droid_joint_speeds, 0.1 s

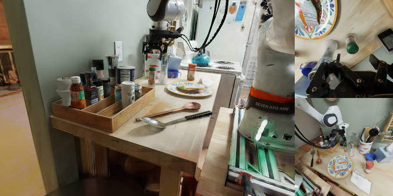R joints 12 7 -35 -127 1 145 22, 542 -236 161, 14 -14 -98, 72 70 1, 81. Camera 109 649 293, 43 -83 -35, -88 -47 3

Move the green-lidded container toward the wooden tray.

[-0.01, 0.04, 0.01, 0.00, 0.03, 0.03, -0.02, 0.08]
